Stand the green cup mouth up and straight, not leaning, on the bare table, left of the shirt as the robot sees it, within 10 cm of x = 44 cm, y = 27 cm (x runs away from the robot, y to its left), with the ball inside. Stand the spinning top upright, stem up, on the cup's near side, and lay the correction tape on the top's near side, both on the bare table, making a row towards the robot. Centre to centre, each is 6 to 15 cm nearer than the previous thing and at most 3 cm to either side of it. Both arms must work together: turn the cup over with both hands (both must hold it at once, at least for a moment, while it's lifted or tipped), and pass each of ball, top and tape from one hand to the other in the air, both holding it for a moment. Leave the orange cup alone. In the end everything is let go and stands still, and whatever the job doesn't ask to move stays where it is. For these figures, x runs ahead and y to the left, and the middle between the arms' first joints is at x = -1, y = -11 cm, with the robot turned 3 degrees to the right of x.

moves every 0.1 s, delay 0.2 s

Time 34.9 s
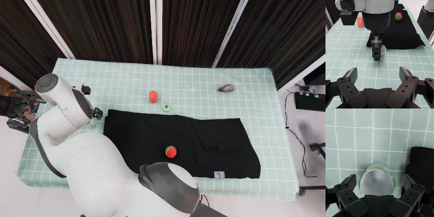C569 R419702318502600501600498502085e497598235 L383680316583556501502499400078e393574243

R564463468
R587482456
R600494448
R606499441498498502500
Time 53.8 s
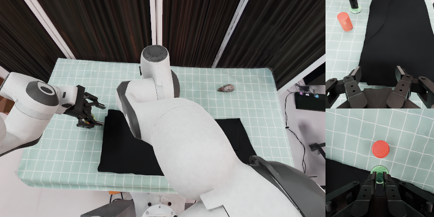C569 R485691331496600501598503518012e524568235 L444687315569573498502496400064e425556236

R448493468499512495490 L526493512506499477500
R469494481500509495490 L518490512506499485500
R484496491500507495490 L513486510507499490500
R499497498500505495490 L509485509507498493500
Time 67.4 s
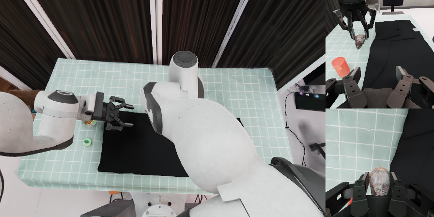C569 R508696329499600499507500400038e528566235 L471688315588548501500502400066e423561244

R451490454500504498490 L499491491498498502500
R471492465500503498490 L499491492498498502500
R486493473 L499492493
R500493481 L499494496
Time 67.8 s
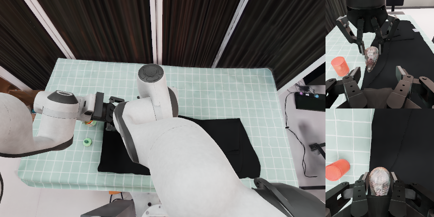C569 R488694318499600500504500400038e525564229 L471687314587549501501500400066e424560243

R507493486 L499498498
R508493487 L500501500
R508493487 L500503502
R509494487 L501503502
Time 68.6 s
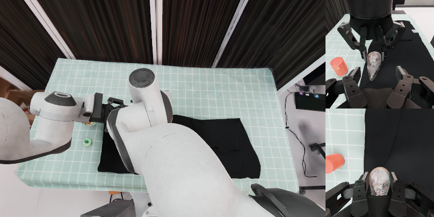C569 R487693315501600500502500400038e526563227 L470685312586550502502500400066e425558240

R500499497 L500503503
L500503503
R500502503 L500503503
R500503503 L500502503
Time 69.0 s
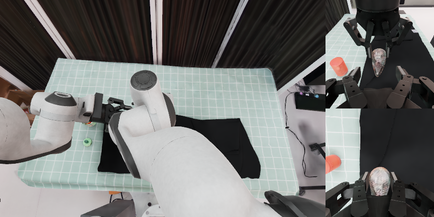C569 R488692312500600499502499400038e528561225 L471685312586550502502500400066e425558240

R500503504 L500501503
R500503504 L500500502
R500503503
R500503503
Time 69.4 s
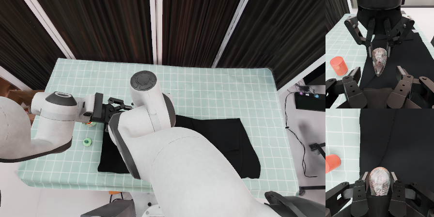C569 R488692313500600499502499400038e528561225 L471686313587550502502499400066e425559241

R500503503
R500503503
R499503503
R499502503
R498500502
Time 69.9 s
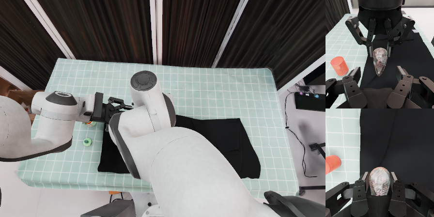C569 R488692313501600499502499400038e528561225 L471686313587550502502500400066e425559241

R498499502
R499499501
hold
hold
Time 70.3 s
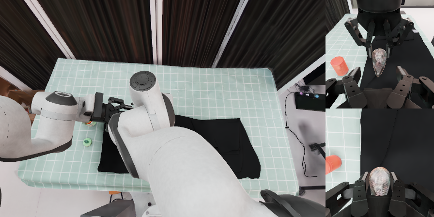C569 R488693313501600500503500400038e527561226 L471686313587550502502500400066e425559241

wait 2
L504501499
L508504499500501500500
L519509500500502500500
L528514501
L530517502500502500500
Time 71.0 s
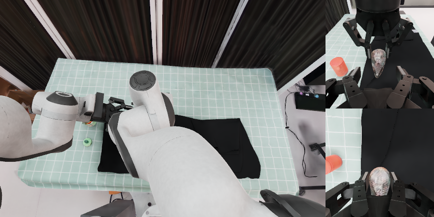C569 R488693313501600500503500400038e527561226 L472686313587550501501500400066e426559242

L529519503
L520515504
L512510506
L505506506
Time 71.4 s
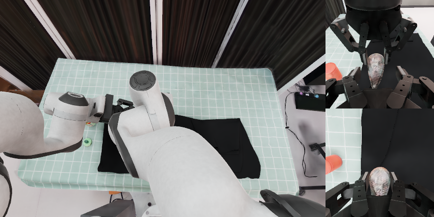C569 R488693313501600500503500400038e527561226 L480690312587550498499499400066e427560244

L502504506
L501503506
L502503506
L502503505
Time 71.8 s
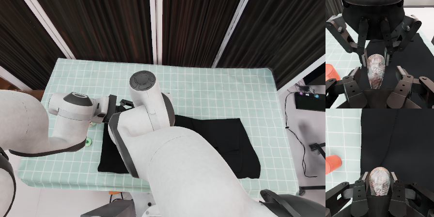C569 R488693313501600500503500400038e527561226 L481691312587550498498499400066e427561246

L502503504
L501503503501500500460
L500502502500500500460
L499500501500500500460
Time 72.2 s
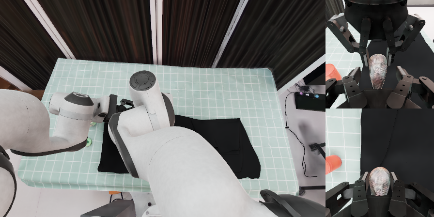C569 R488693313501600500503500400038e527561226 L482691313587550499499500400065e427561246

L499499500500500500460
L499499500500500500466
L498499500500500500467
L498499500500500500467
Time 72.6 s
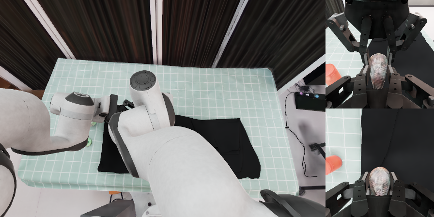C569 R488693313501600500502500400037e527561226 L482692313587550499499500400033e427562247

L499499500500500500467
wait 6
R499498499500500501523
R499497499500500501523
R499488499500500501523
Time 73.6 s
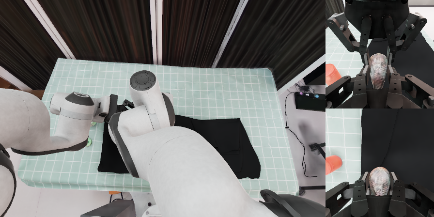C569 R488693314501600500502500400037e527561226 L482692313587550499499500400033e426562247

R499479499500500501516
R504467501500500501505 L500500497
R510457504 L501501495
R527456508501500500525 L490502488
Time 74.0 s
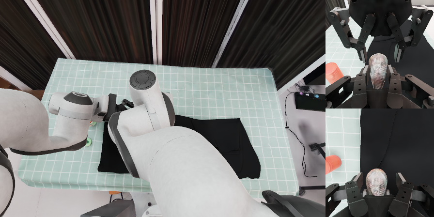C569 R488690313501600499502499400060e529560225 L481691314587550500500500400033e426562246

R541459511501500500525 L478504481
R550467511501500500524 L456507466
R554475510501500501512 L438509453
R548482506 L425509443499501500490
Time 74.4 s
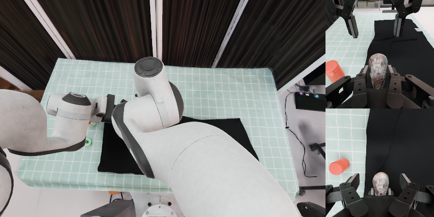C569 R496679317501600499501499400084e536556223 L476693313587550501501501400033e424562246

R540487503 L419507438
R526491500 L419504437
R515493499501497500500 L421503437500500501490
R507496498501497500500 L424502439
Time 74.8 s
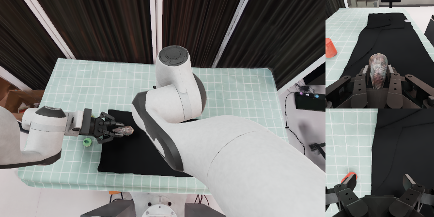C569 R508675319500600498499498400085e542554222 L451698298587549501502500400033e416562243

R505497498501497500500 L426502440
R504497498501497500500 L436505448
R504497498501497500500 L444509455
R504497498501497500500 L462517469
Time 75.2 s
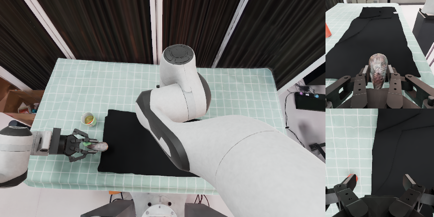C569 R509674319500600498499498400085e544554222 L426701281586550504504501400033e408562238

R504497498 L475524481499503499490
R503497498 L488528490498504498490
R502498499 L494530494498504498490
R502499501 L496527496498504499490
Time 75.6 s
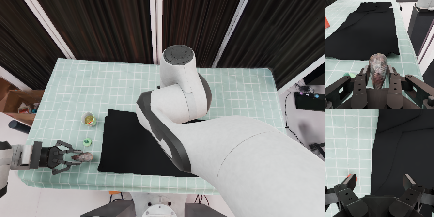C569 R510674319501600499502499400085e545553221 L416704274586551506505502400033e402565237

R501500502 L495522496498504500490
R501501503 L496515496498503500490
R500502503 L497509497499503501490
R500502502 L497505496499503501490
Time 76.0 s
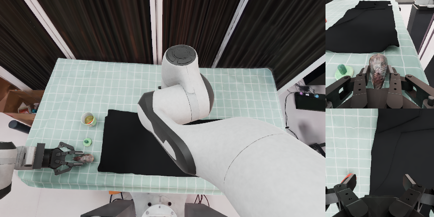C569 R510673318500600499502499400085e546553221 L415710274587549504504501400033e398569241

R500502502 L498504496499503501490
R500502501 L498503496499503501490
L498503495499503501490
L498503496499503501527
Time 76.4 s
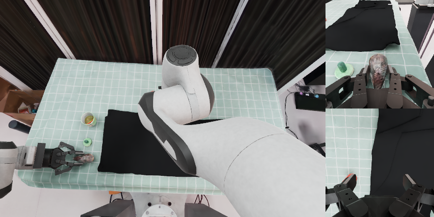C569 R510673318500600499502499400085e546553221 L415711274587549504504501400033e398570242

L499503497499502501527
L498501498499501501527
L498499499499501500520
L492487499499500500508
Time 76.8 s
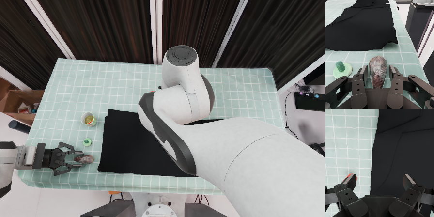C569 R510673318500600499502499400085e546553221 L414711273587550502502501400052e398570242

L486475500
L479459500
L474444500
L475441501499498500525
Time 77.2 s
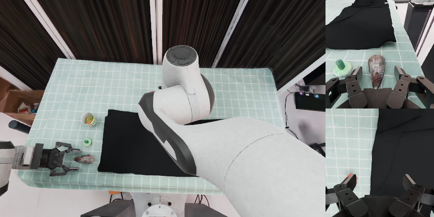C569 R510673318500600499502499400085e546553221 L411709273587550501500501400060e398569240

L479444501499498501525
L488458500499498501524
L495471499498498500511
L501481498498498499500
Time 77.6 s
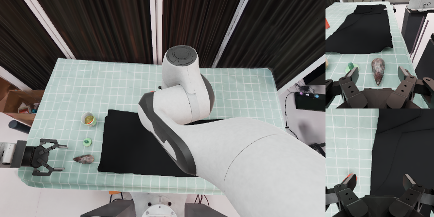C569 R510673318500600499502499400085e546553221 L404698273587550501500502400079e400565236

L504487498497498499500
L504489498497498499500
L504489498497498499500
R499499501 L504489498498498499500
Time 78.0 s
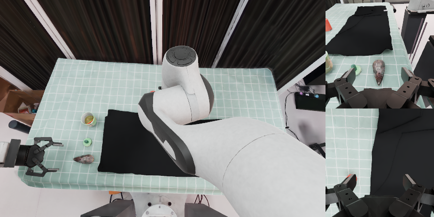C569 R510674318500600499502499400085e545553221 L402695274586550501500502400085e402563234

R499499501 L504489498498498499500
L503490498
L502491498
L502494498
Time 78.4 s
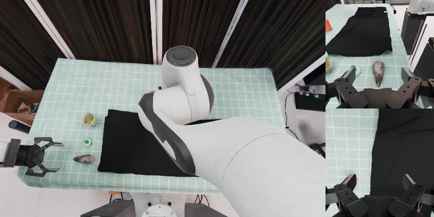C569 R510674318500600499502499400085e545553221 L403694273587549501501500400085e402563234

L503496498
L503499499
L502501500
L501502501
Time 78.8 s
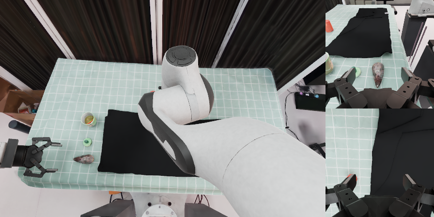C569 R510674319500600499502499400085e545553221 L403691273587550502502500400085e403561232

L500503501
L499503501
L498503501
L498503501
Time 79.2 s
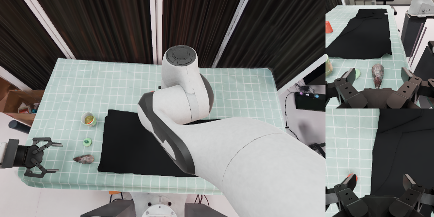C569 R510674319500600500502500400085e545553221 L403691273587549501502500400085e404561232

L498503501
L499502501
L499502501
hold
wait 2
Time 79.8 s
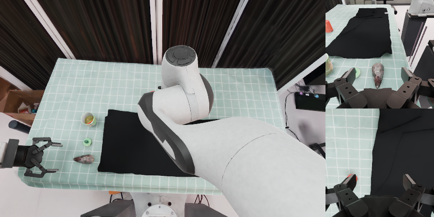C569 R510674319500600500502499400085e545553221 L403691273587550502502500400085e404561232

hold
hold
hold
hold
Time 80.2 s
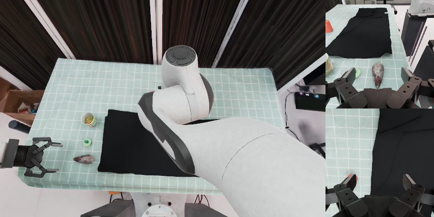C569 R510674319500600500502500400085e545553221 L403691273587550502502500400085e404561232

hold
hold
hold
hold
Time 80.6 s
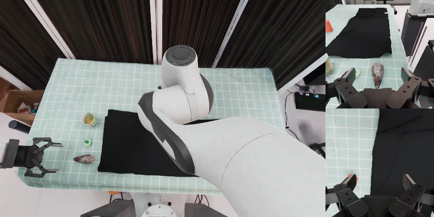C569 R510674319500600499502499400085e545553221 L403692273587550501502500400085e403561232

done
